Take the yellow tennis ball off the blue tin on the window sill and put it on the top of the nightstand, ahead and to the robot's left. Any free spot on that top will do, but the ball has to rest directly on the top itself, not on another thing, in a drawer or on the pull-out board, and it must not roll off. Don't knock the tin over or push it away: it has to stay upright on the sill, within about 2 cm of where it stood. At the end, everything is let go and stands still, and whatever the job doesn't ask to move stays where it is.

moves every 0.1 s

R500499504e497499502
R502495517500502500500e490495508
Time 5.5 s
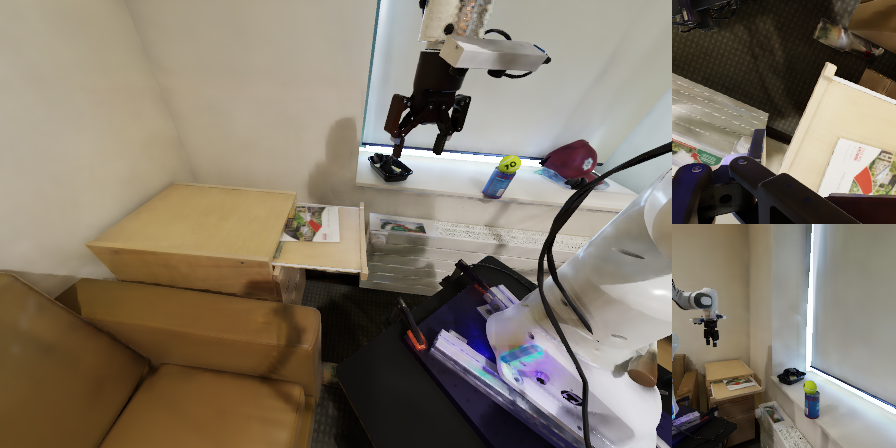C539 R544547352501600498404501472090e611449259

R506491537500504501500e479490518
R513485564500506501500e467485533
R524483590500508502500e457480551
R539485613499510501500e453479571
R558490630499511501500e455482590
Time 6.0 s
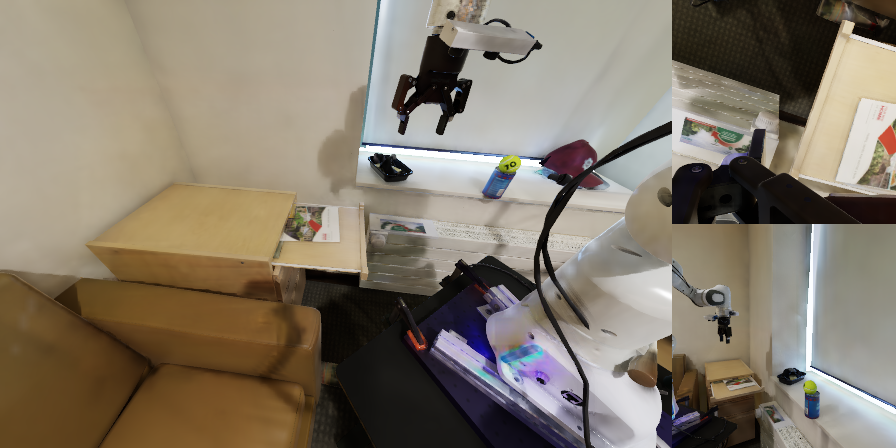C539 R552541375498600500402498482090e602445269

R546496600498508500500e468487576
R562502605498508500500e477494586
R584508611499510499500e488501594
R569505588500507499500e494503573
R596512593500509499500e504510582
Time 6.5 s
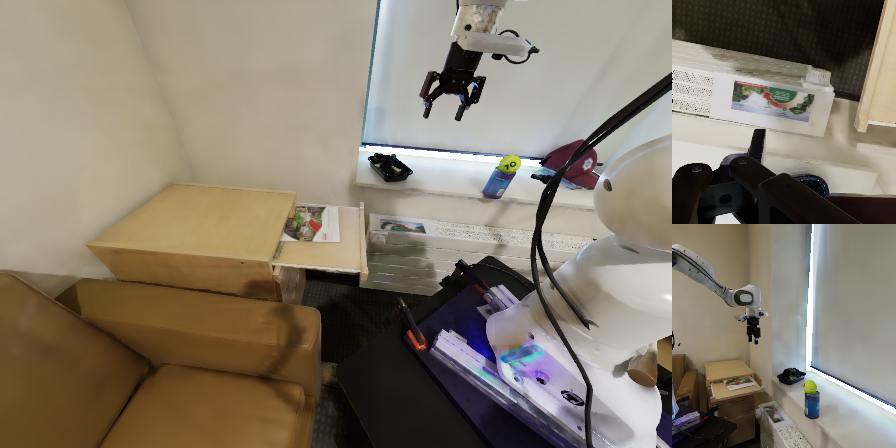C539 R576542408497600499400497495090e594442294

R620520593500510499500e517518588
R596515572501508499500e515517568
R619523569501509498500e527524572
R635530561501510498500e539531571
R603522546501507498500e532526554
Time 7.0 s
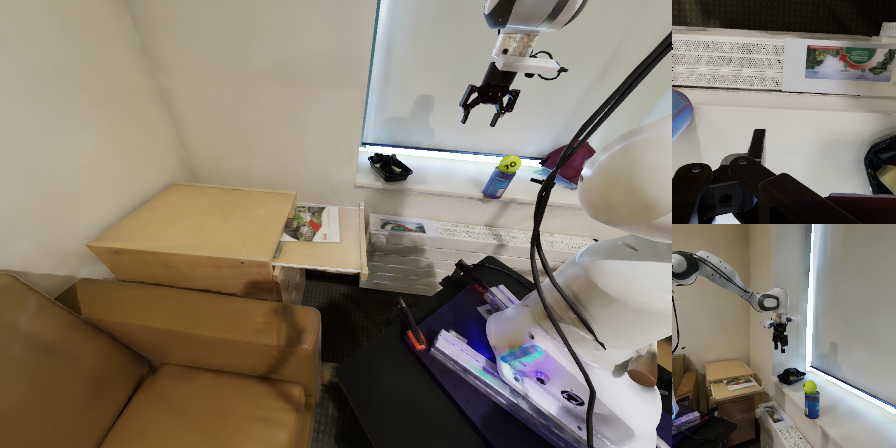C539 R623551433498600499401498511090e603449320

R614528538500507499500e540532552
R615530529501507498500e544535546
R619531521501507498500e546537541
R608529513501506498500e543534533
R578521510501504498500e533528524
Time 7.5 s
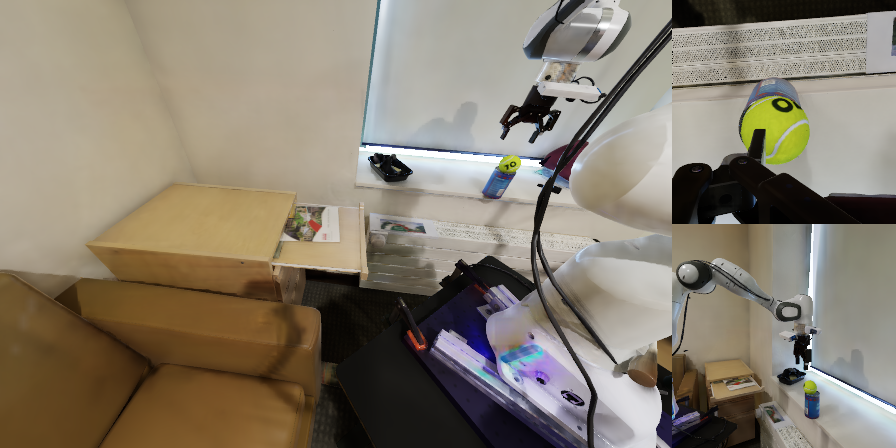C539 R665563437498600499402498522090e617459333

R543510511e519518516
R518501512
R505495511501498498500
R503494508
R504495506
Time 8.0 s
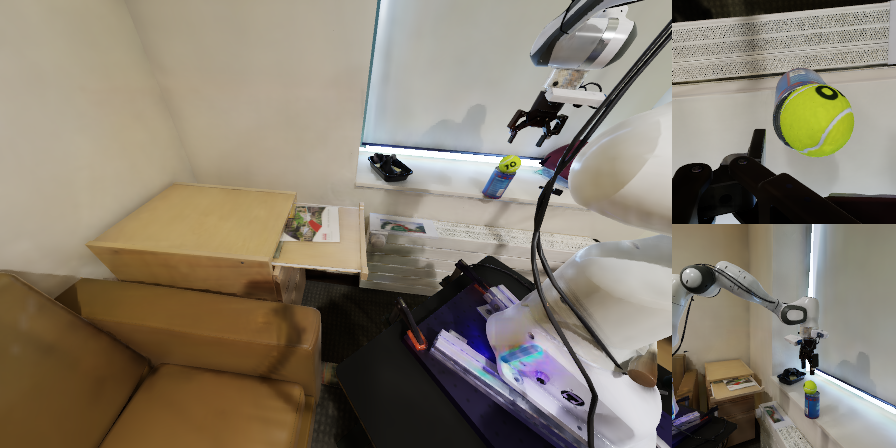C539 R671565439499600500403499523090e621463337

R504497503
R503500501
hold
hold
hold
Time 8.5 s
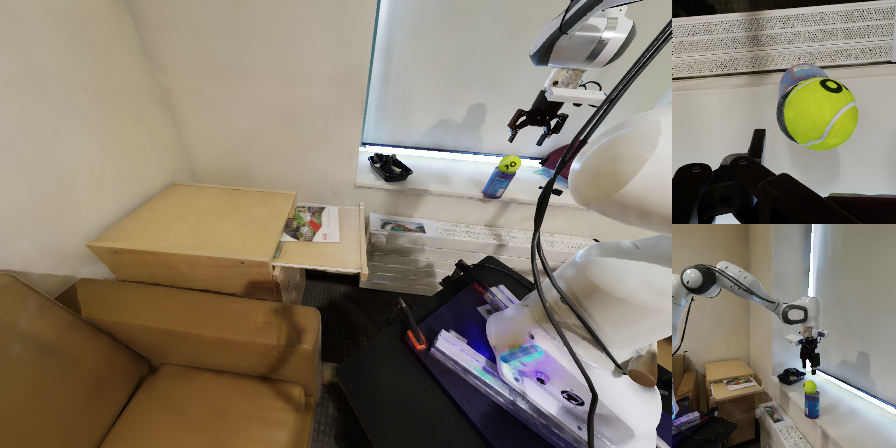C539 R672564440500600500402500522090e621463337

hold
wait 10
R499508505
R499517509
R499528509
R500537509
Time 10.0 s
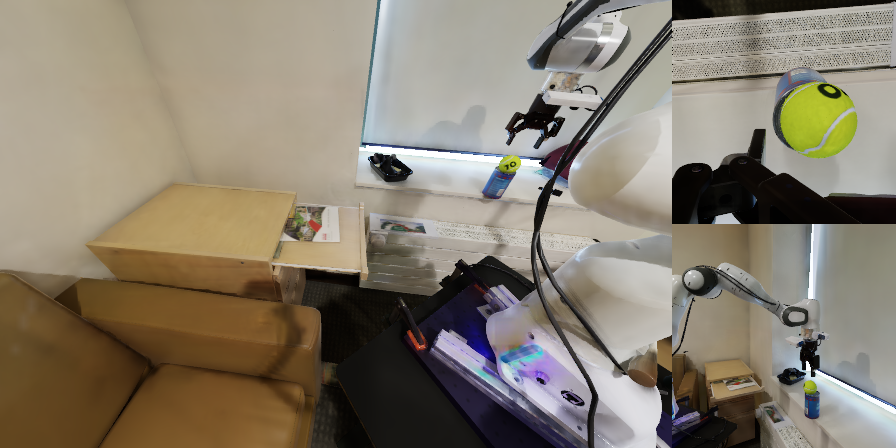C539 R671568440499600498402499521090e622465339

R502542509
R503542509
R503537508
R503532507502501498500
R502524506502501498500
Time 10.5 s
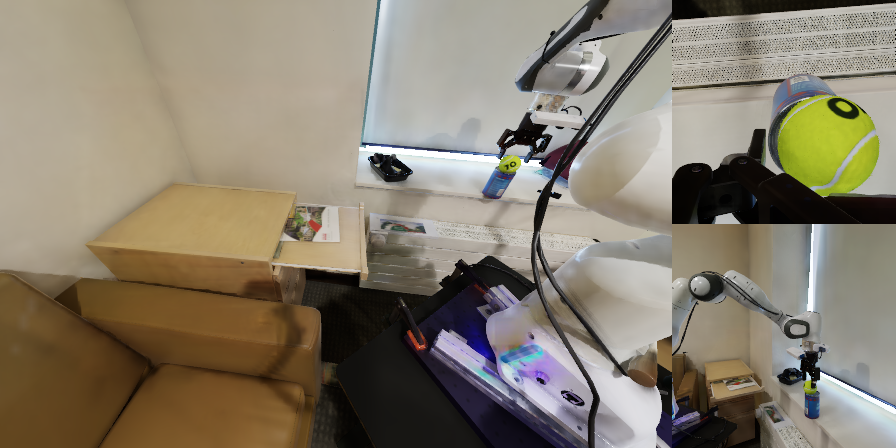C539 R671582441498600497402499521090e624469343

R502518506503501498500
R502512506503501498500
R502508505503501498500
R502506505503501498500
R502505504503501498500
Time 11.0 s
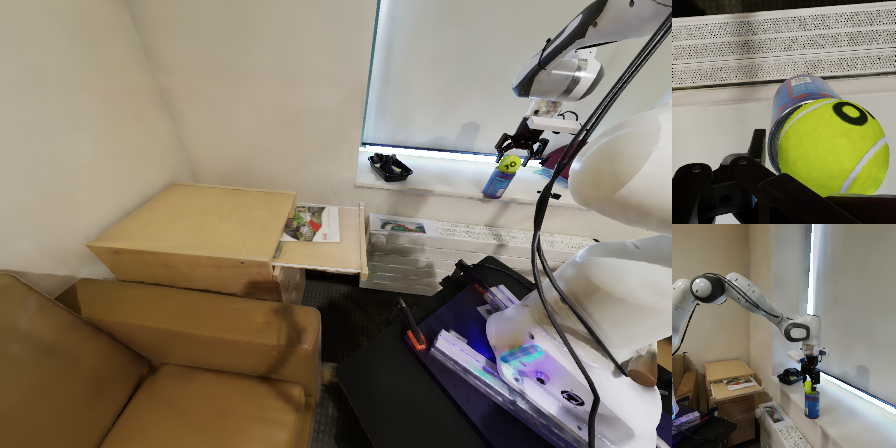C539 R672584441498600498402499521090e625471344

R501505504502501498500
R501505504502501498500
R501506504502501498500
R501505503
R500504501501501499460
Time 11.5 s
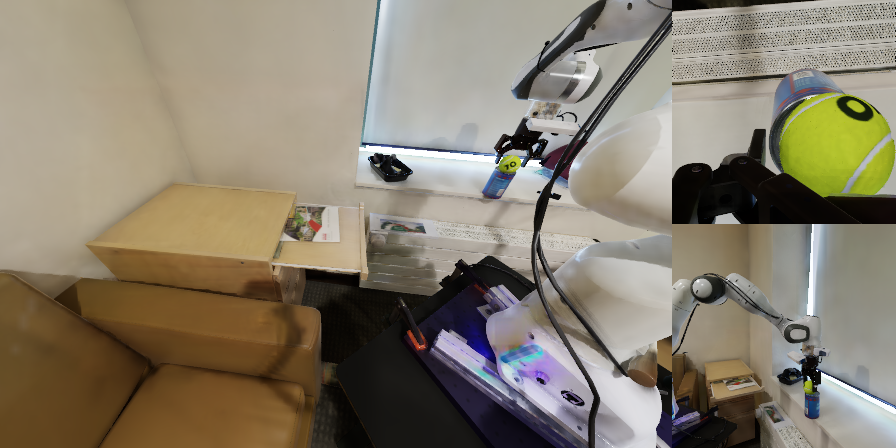C539 R672585442499600499402499521090e625471344

R499502500501501499460
R499500499500501499460
R500499499500501499460
R500498498500501500460
R500499498500500500460
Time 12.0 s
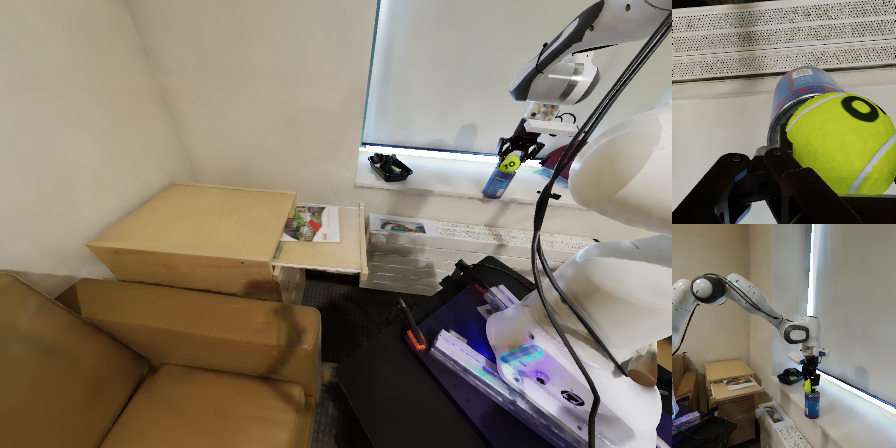C539 R672586443500600500402500522060e624471344

R500499498500500500460
R500499498500500500460
R500499498
R500499498
R500499498
hold
R498485498
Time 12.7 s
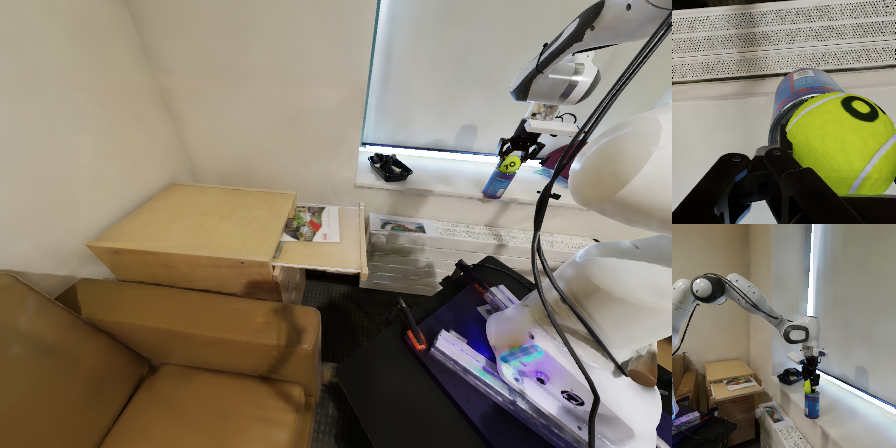C539 R672586442500600500402500522060e624471344

R497470499
R488461496
R480456492
R480467490
R485479491497500501490
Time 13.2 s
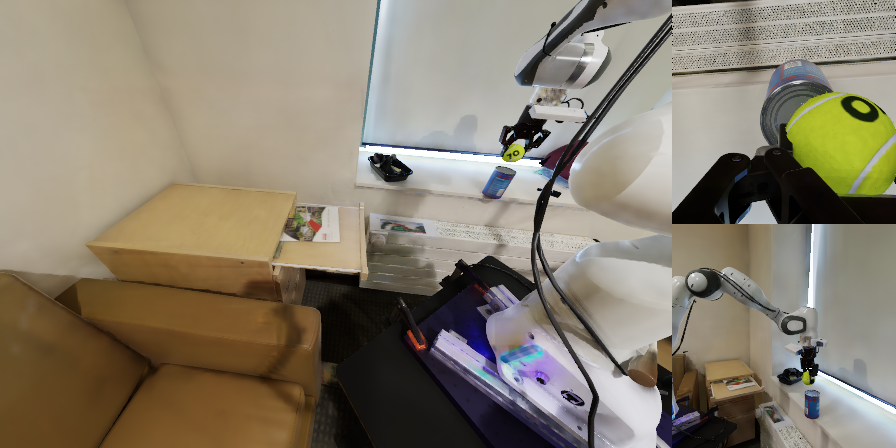C539 R669575443501600502402501521060e621466340

R491491492497500502490
R496497494497500502490
R498499495497501502490
R498498497
R499497499
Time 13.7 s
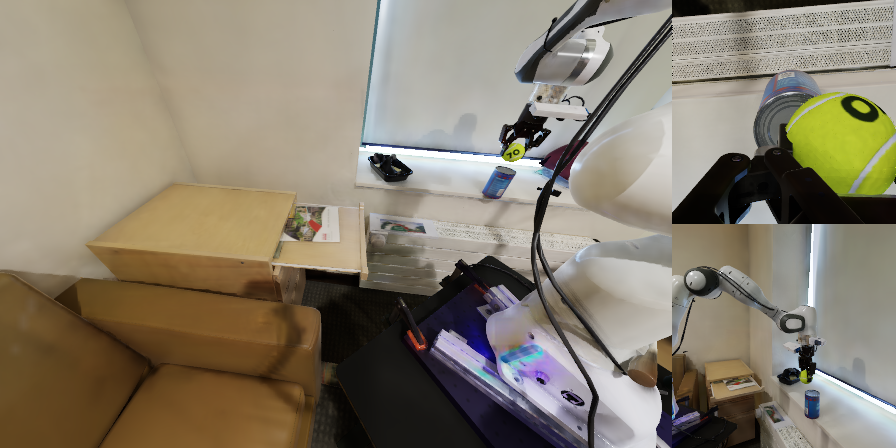C539 R667574440500600500402500522060e620464339

R499496501
R500496502
R500497503
R500499503
R500500502
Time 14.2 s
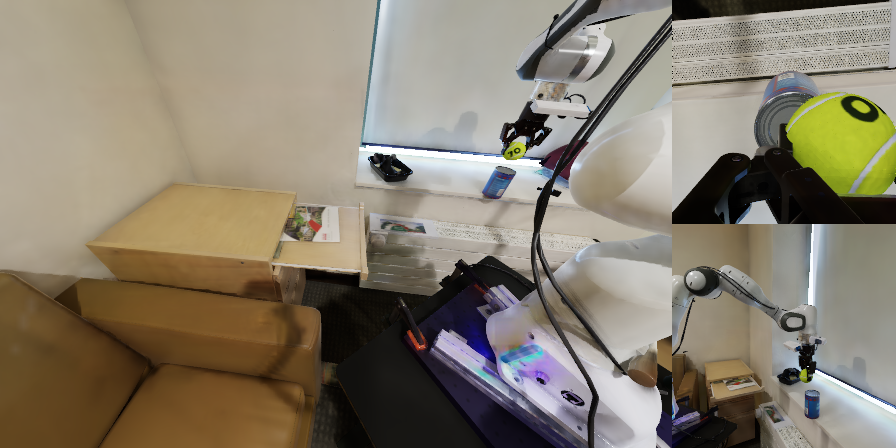C539 R667573441500600499402500522060e620464339

R500501502
R500502501
R499502501
R499502501
R499502502
R499502502
R499502501
R500502501
hold
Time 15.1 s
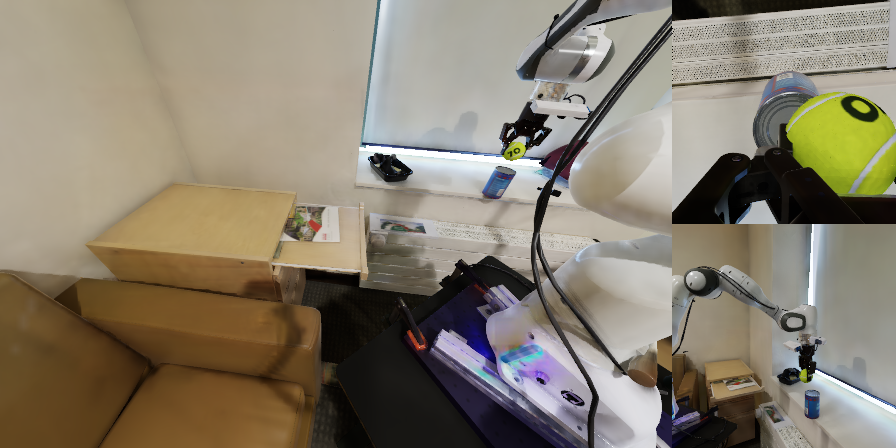C539 R667573441499600499402500522060e621464339

hold
hold
R486499498
R471498494
R458498490501499499490
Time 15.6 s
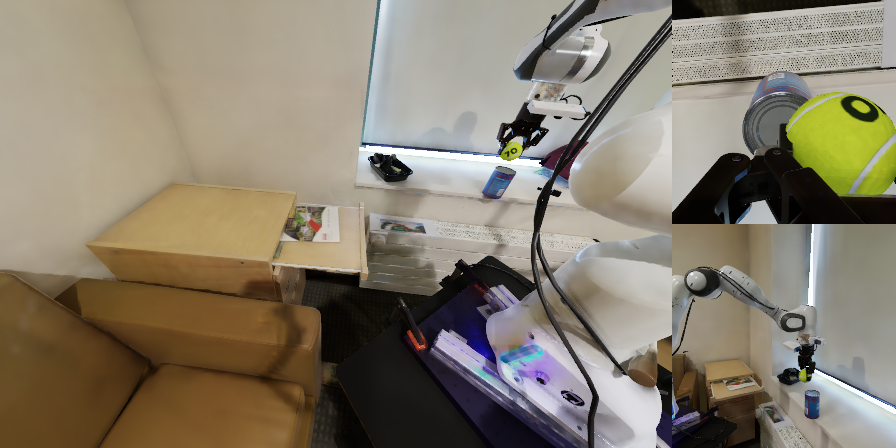C539 R663574441498600499402499522060e620464339

R451497484501498499490
R449495481501497498490
R450493478502497497490
R452494477502496497490
R453494476502496497490
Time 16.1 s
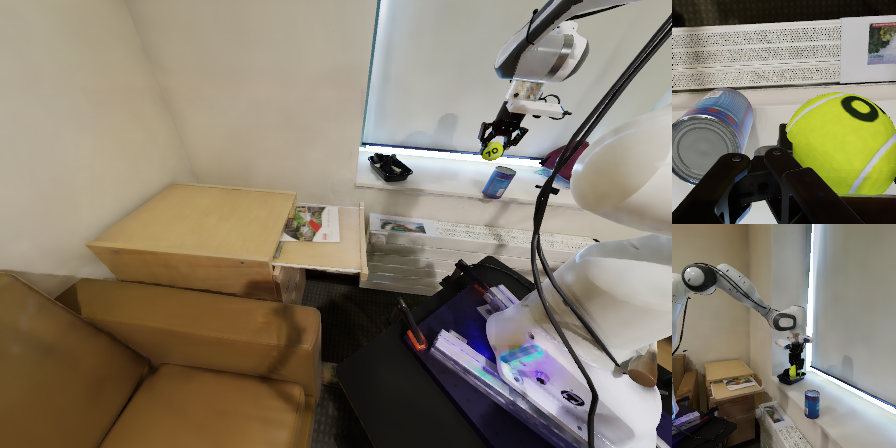C539 R644574439497600498402498518060e614459335

R454496475502495497490
R455496476502495497490
R456497476502495497490
R456497477503495497490
R456497477503495496490
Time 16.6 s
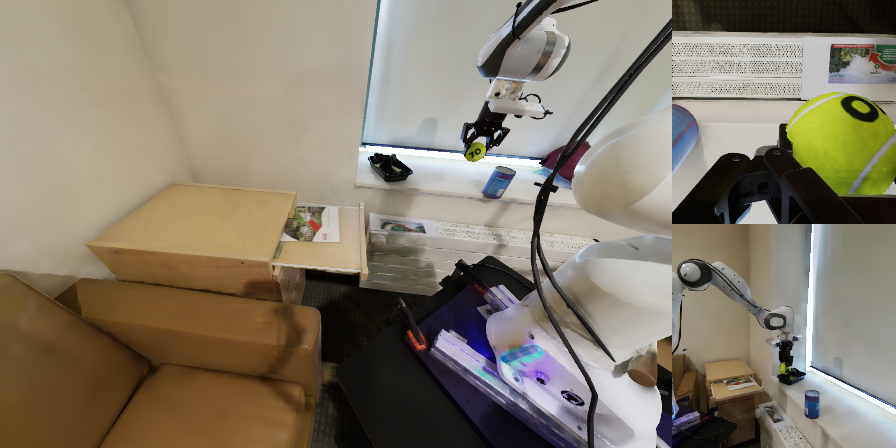C539 R628574434497600497401497512060e608455331

R456498477503495496490
R456498477503495496490
R457498477503494496490
R458498478503494496490
R459499478503494496490
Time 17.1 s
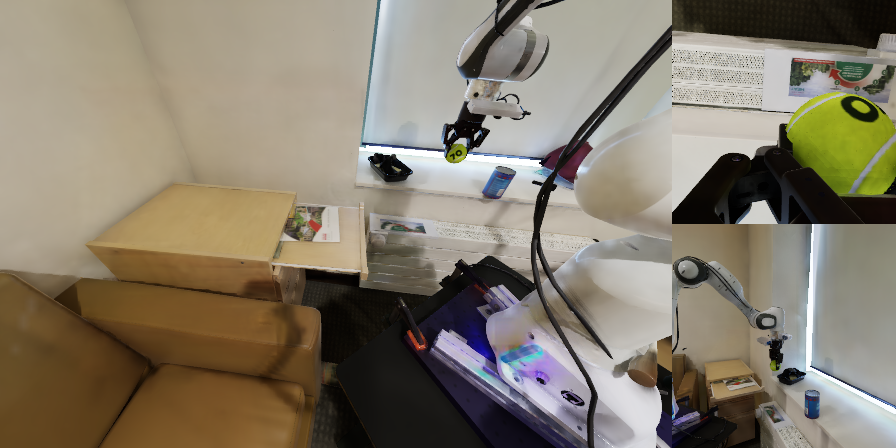C539 R607574429497600497400497505060e602451326

R460499479503495496490
R460500479503495496490
R460500480503495496490
R460500480503494497490
R461500480503494497490
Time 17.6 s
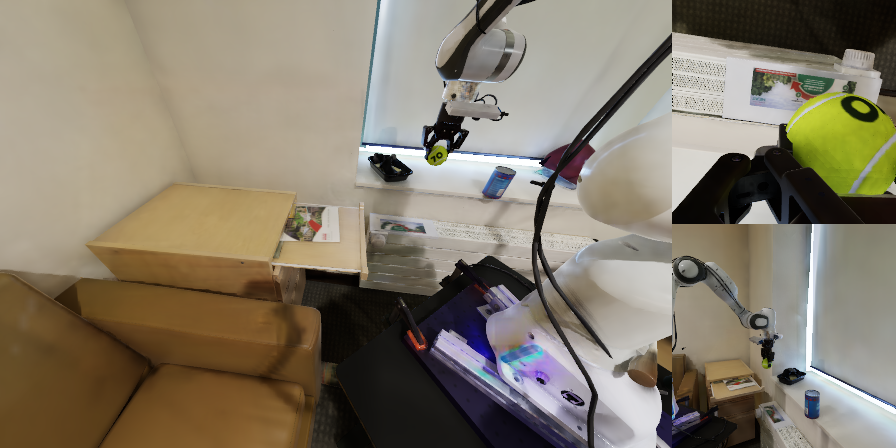C539 R590575425497600497400497500060e598450323

R461501481504494497490
R461501481504495497490
R461501481504495497490
R461502481504495497490
R461502482504495496490
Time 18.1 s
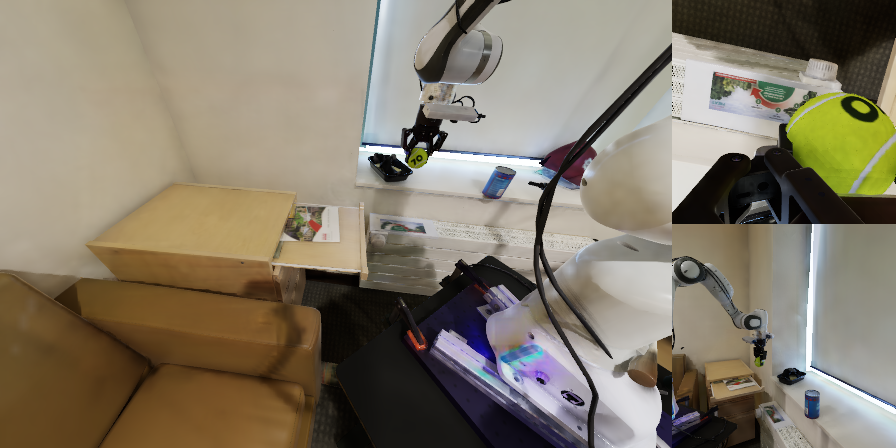C539 R570576419497600497400497492060e594449321

R462502483504494496490
R462502483504494497490
R462503484504494497490
R462504485504495497490
R462506485504495497490
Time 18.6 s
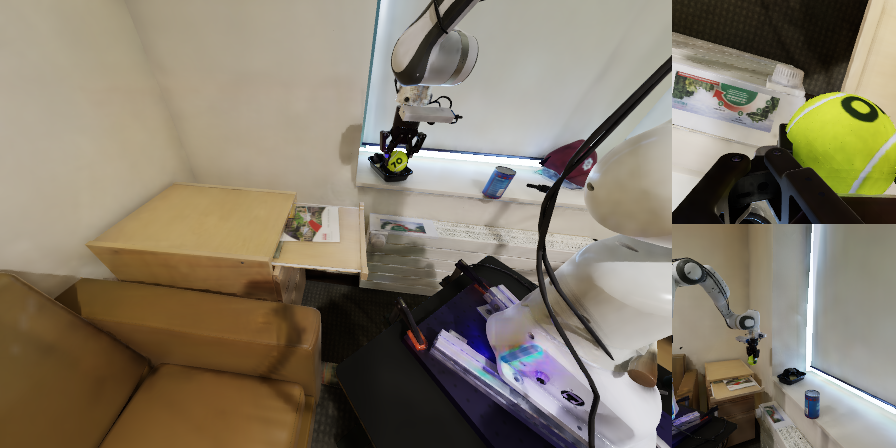C539 R555577415498600497401498486060e590449321

R460508486503494498490
R460509487503494498490
R459511489503494499490
R458511491503494499490
R457510493503495499490
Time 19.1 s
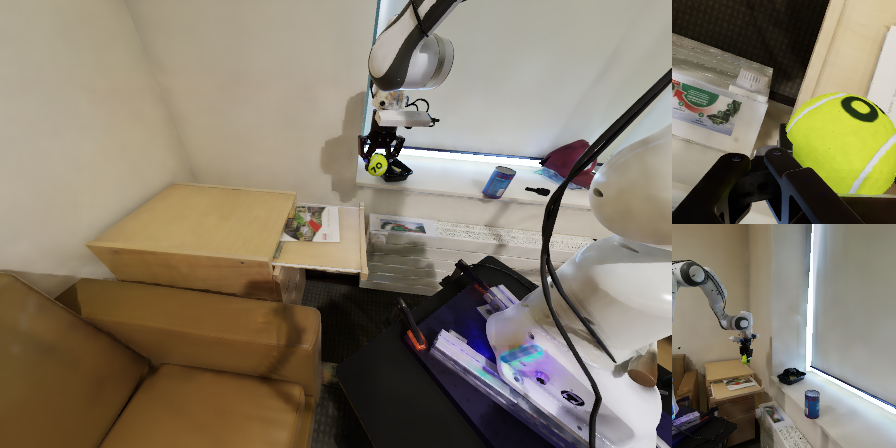C539 R536579408499600497402498479060e586450322

R457511494503495499490
R456511494503494499490
R456511494503494499490
R455512494503494499490
R454512494503494499490
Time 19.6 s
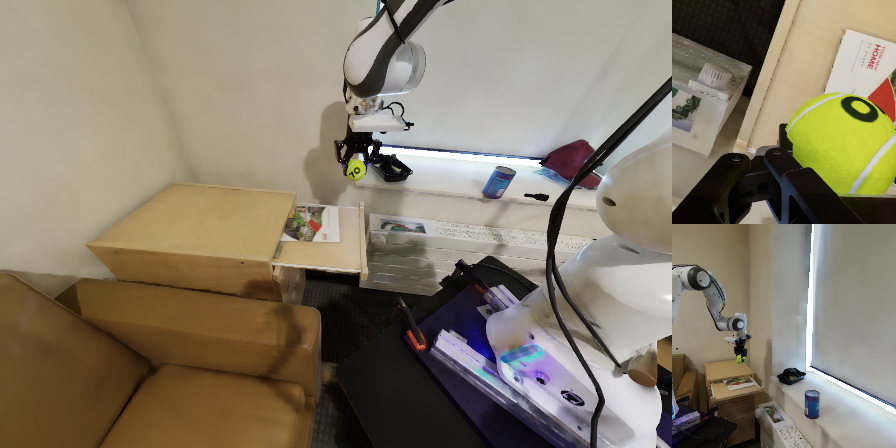C539 R519582404499600498404499473060e581453326

R454513494503494499490
R454513494503494499490
R454514494503495499490
R455514494503495499490
R455514494502494499490
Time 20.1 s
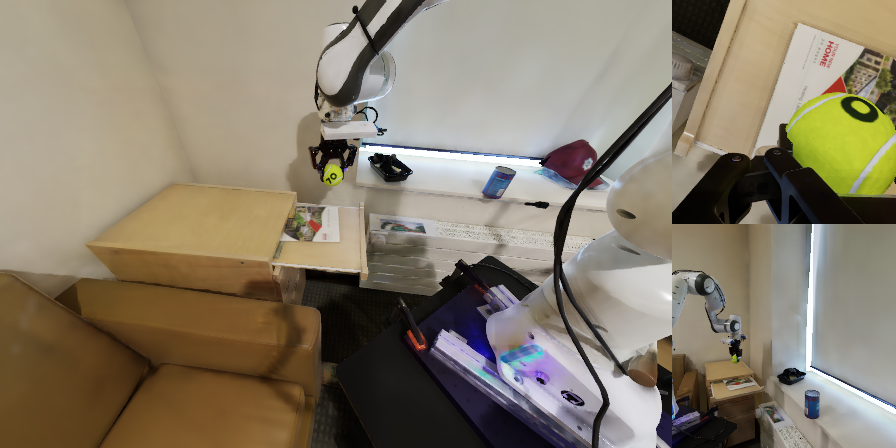C539 R501586399499600499406499467060e575457331

R454515494502494499490
R455515493502494499490
R455516493502494498490
R456516492502494498490
R456516492501494498490
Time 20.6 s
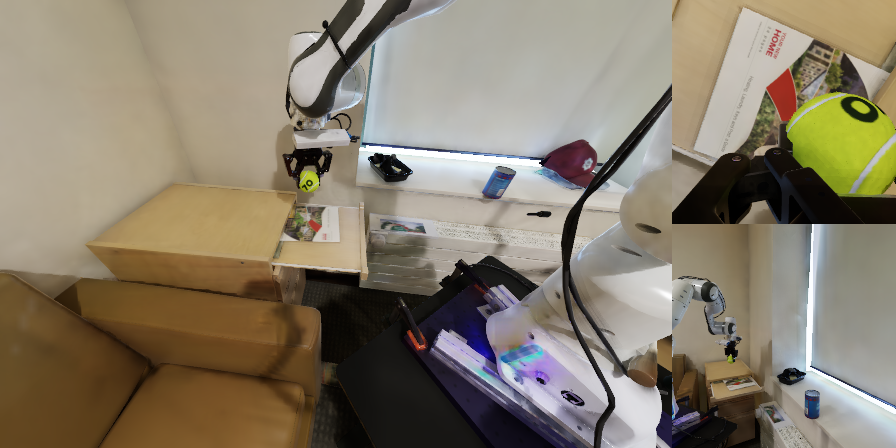C539 R483590395498600499408498461060e568464336

R457517492501494497490
R457517493502494497490
R457518494502494497490
R457519494502494497490
R457521494502494497490
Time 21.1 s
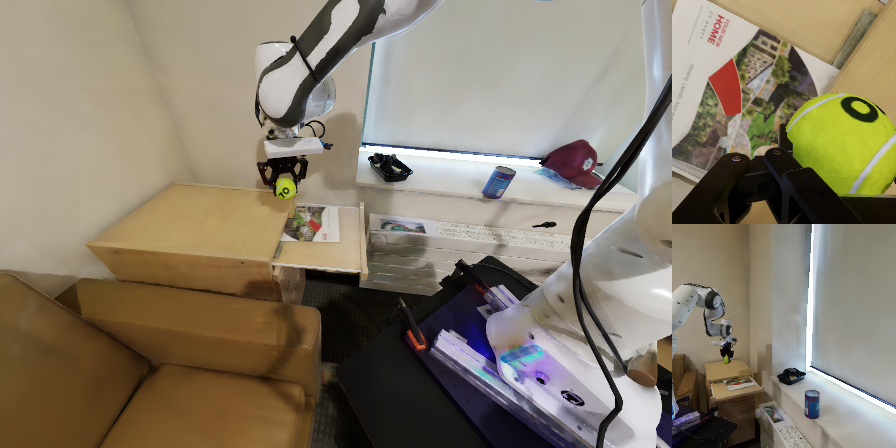C539 R468594391498600498411497455060e560471339

R457521495503494497490
R457523495503494497490
R458525496503494497490
R458525496503494497490
R459528497503495497490
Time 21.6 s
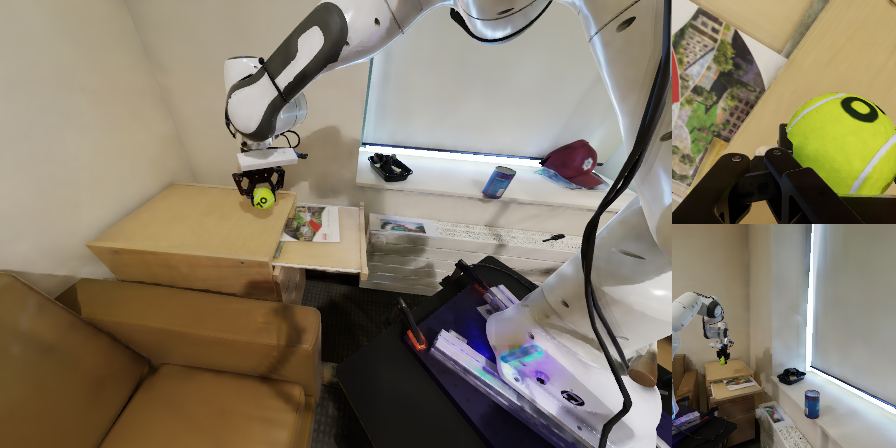C539 R450602387497600497414496449060e548484341

R459530497504497497490
R459531497504498497490
R471524499504498497490
R475524500504498497490
R480523502504499497490
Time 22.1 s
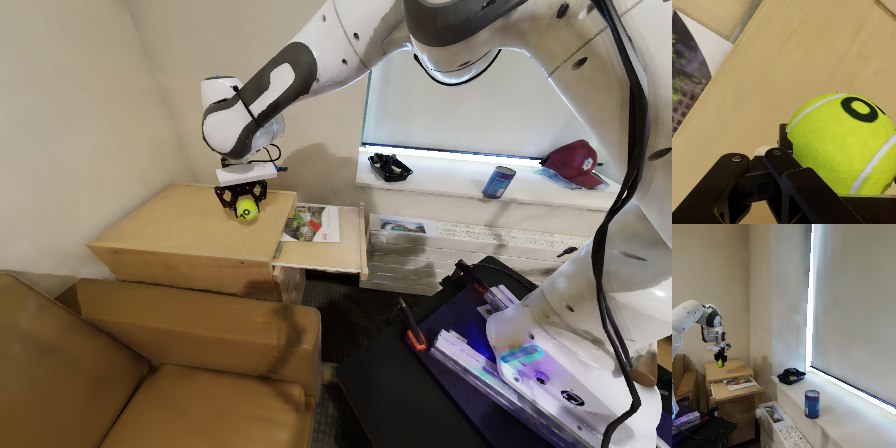C539 R437610384498600497414496448060e539497340

R482522503504499497490
R484521502504498497490
R487518501505498497490
R491516502505498497490
R494514502505498497490
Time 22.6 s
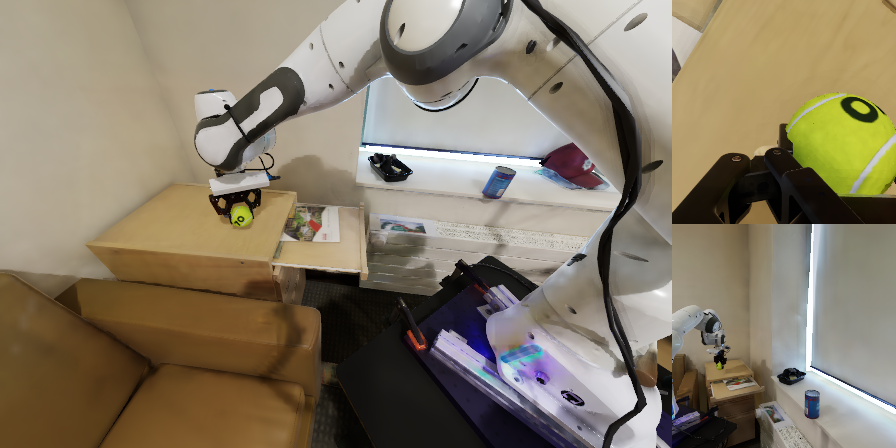C539 R432617383498600497414496449060e535506340

R496513502505498497490
R497512502504498497490
R498512501504498497490
R498512501505498497490
R499510501505498497490
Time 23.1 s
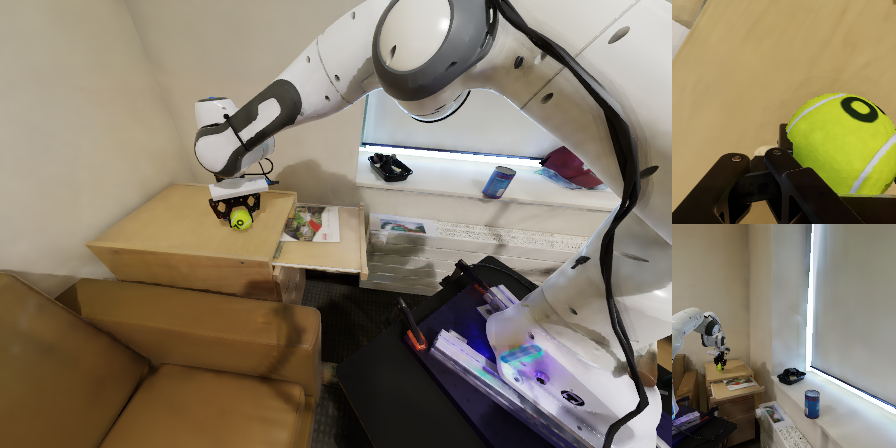C539 R431620383498600496414496449060e534510339

R499507501505497497490
R499504501505497497490
R500503501505497497490
R501502501505497497490
R501502501504497497490
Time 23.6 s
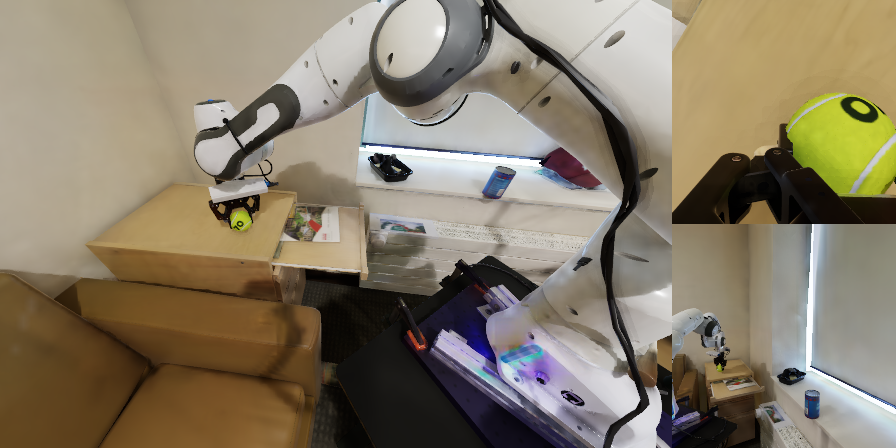C539 R431621384498600498414497449060e533511339

R501502500504498498490
hold
hold
hold
hold
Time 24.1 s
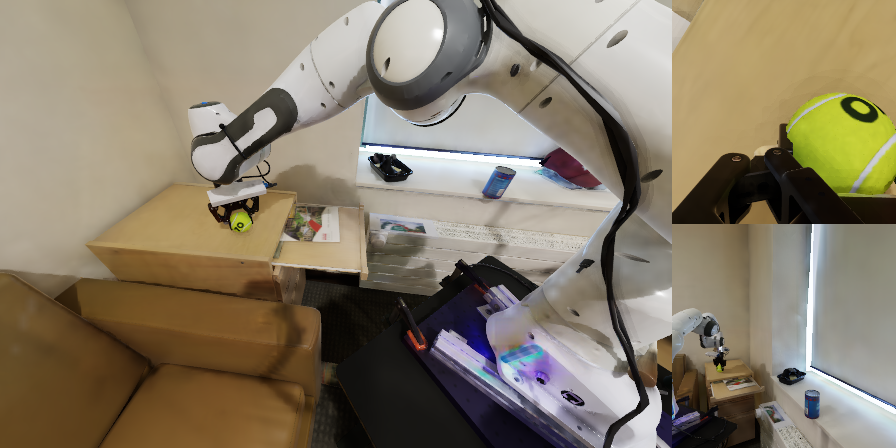C539 R431622384501600501415501447060e532511337

hold
hold
hold
hold
hold
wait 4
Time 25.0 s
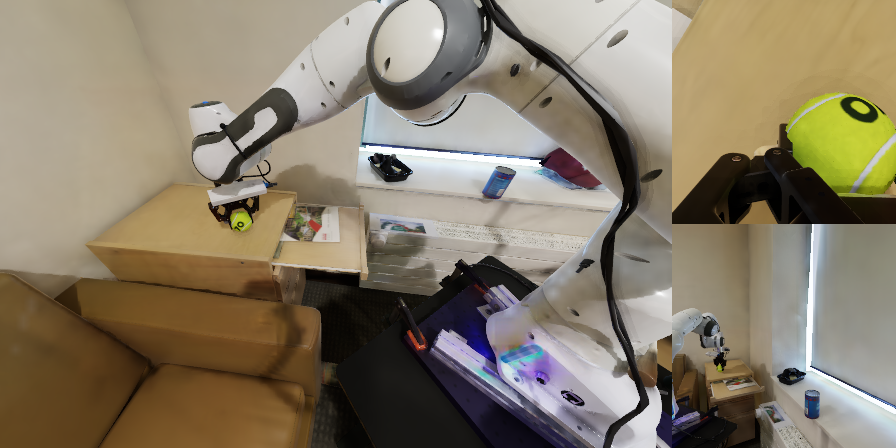C539 R431622384500600501415501447060e532511338

R501500498
R501500497
R501500497
R501500498
hold
hold
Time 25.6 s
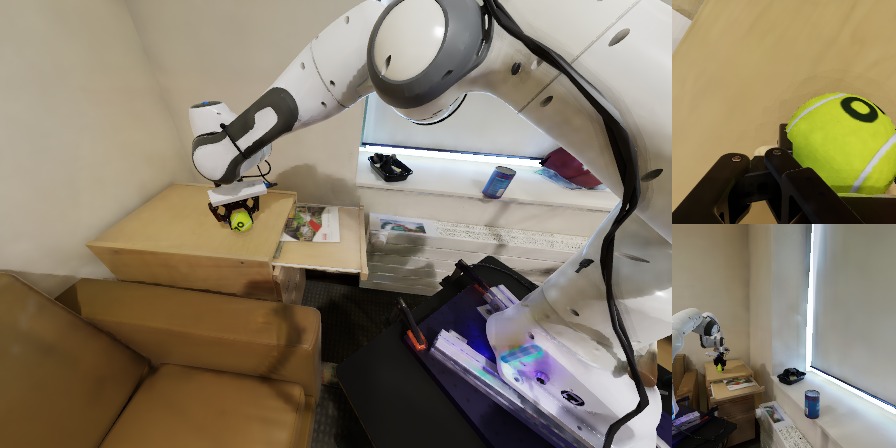C539 R431622384500600501415501447060e532511338

R500503499
R500506499
R500507499
R499509500
R498511500
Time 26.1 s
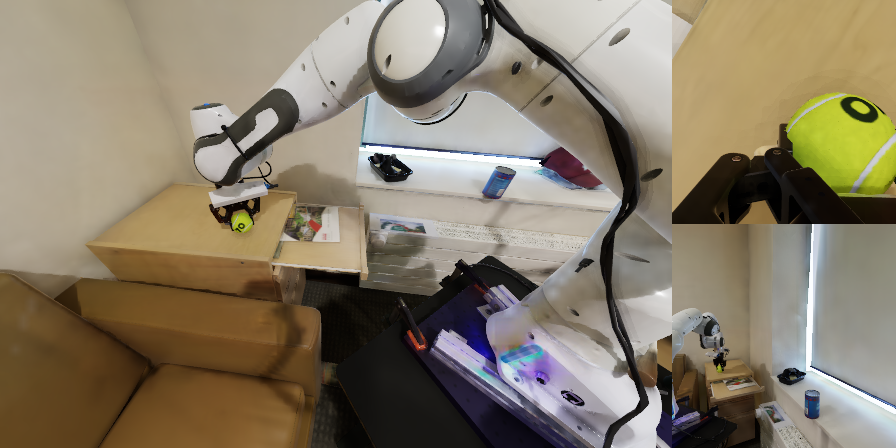C539 R432623383500600501415501447060e533510338

R498512501
R497514501
R497516502
R497516503
R496517504
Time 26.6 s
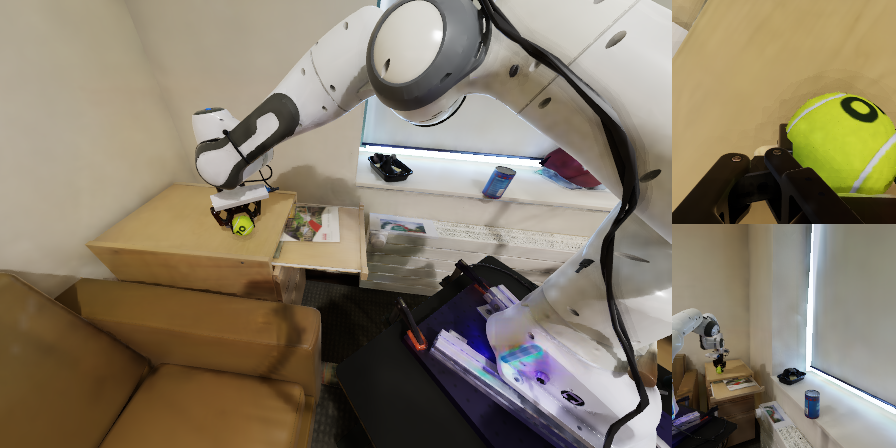C539 R432625382500600500415500447060e532511338

R496517504
R495516505
R495519505
R495522505
R500500500500500500490
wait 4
R500501500500500500530
R500501500500500500530
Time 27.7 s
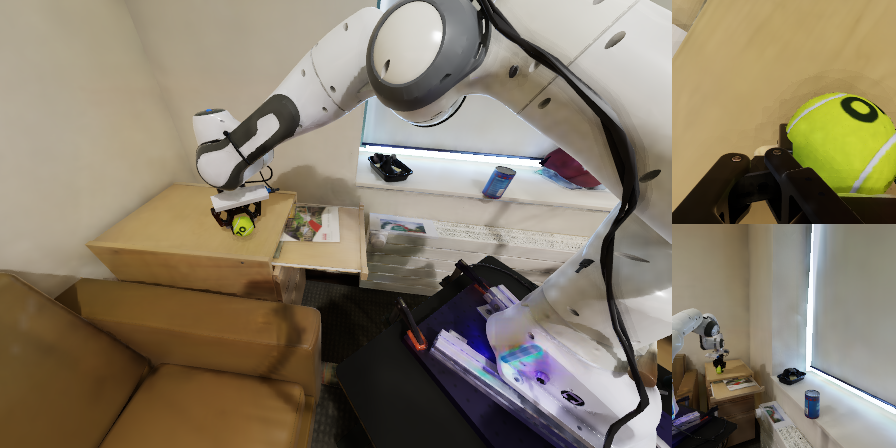C539 R432626382500600500415500447064e532511338

R500501500500500500530
R500501500500500500522
R500501500500500500512
hold
hold
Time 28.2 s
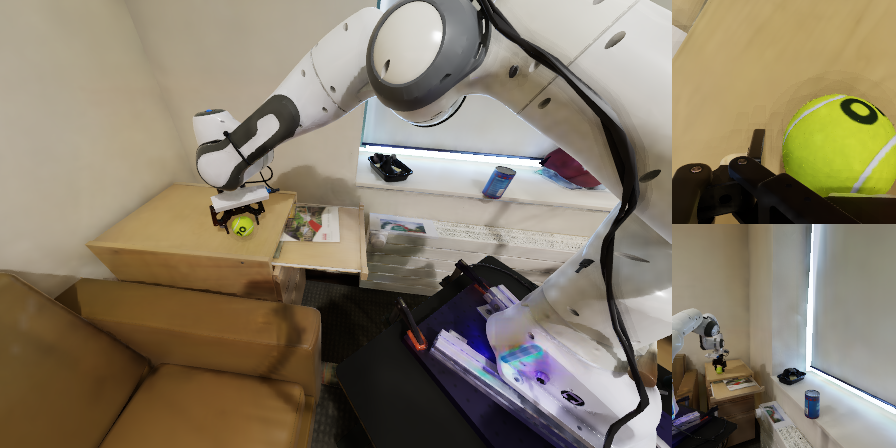C539 R432626382500600500415500447090e532511338

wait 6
R500486501
R501471500
R503458499
R506449496
R513447491
R519448486498500498500
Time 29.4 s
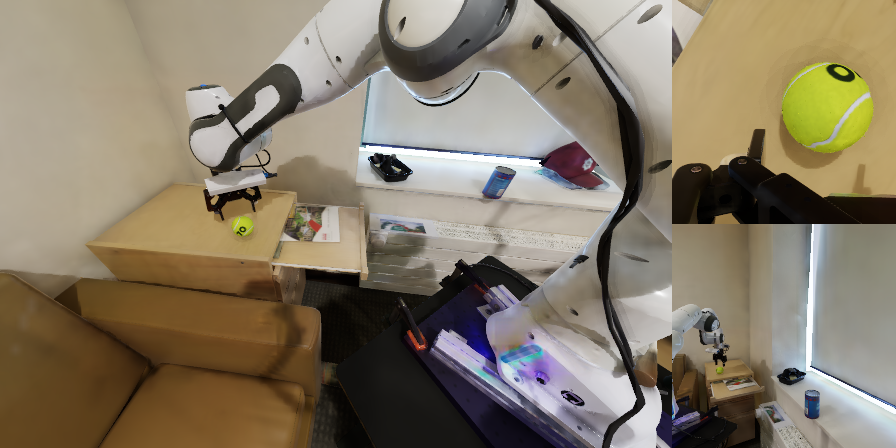C539 R431612384497600503415499447090e535503337

R519464486497500497500
R517478487497500496500
R513490489497500497500
R509497490497500497500
R506499491497500498500
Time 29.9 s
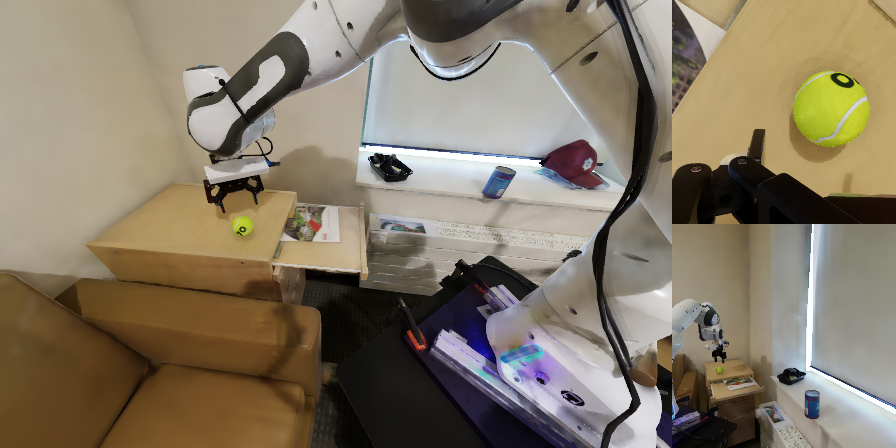C539 R435606382499600502415500447090e538494337

R504497492498501498500
R503496494
R502495496
R501496498
hold
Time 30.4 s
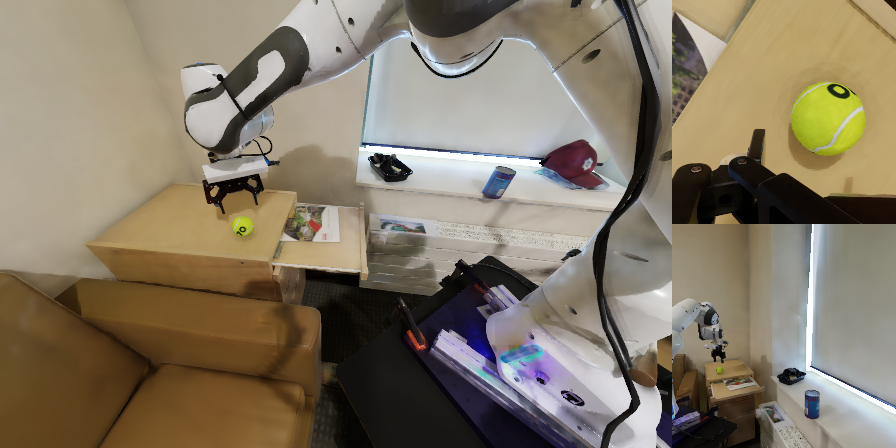C539 R435605380500600501415501447090e538494337

hold
R500502501
R500502501
hold
hold
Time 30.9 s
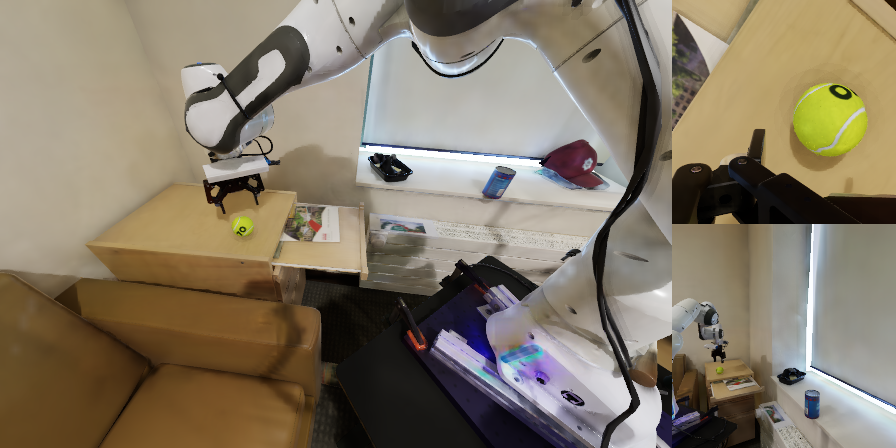C539 R436604380501600500415501447090e538493337

hold
hold
hold
hold
hold
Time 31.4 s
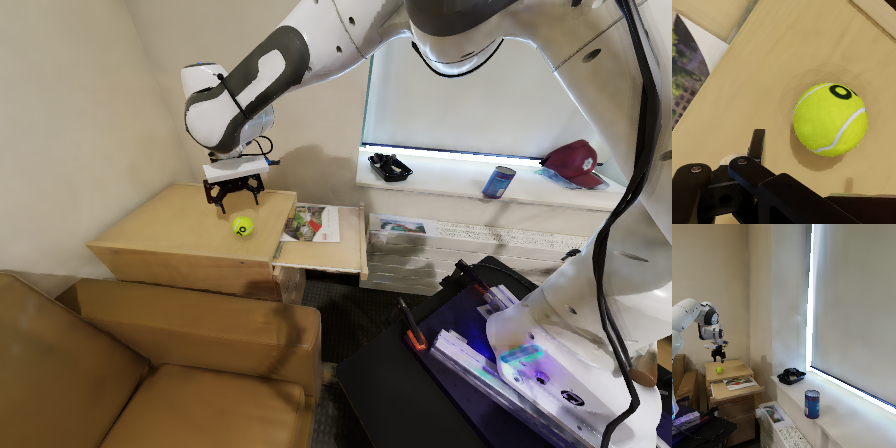C539 R436604380501600500415501447090e538493337

hold
hold
hold
hold
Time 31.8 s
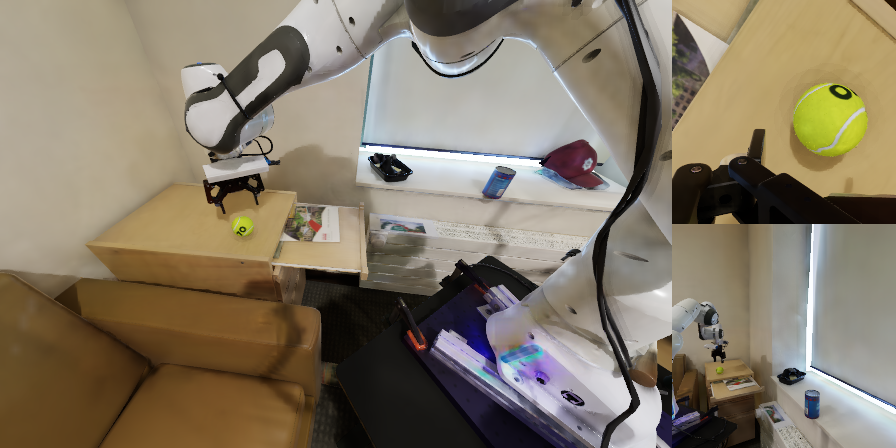C539 R436604380501600500415501447090e538493337

hold
hold
hold
hold
hold
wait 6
done
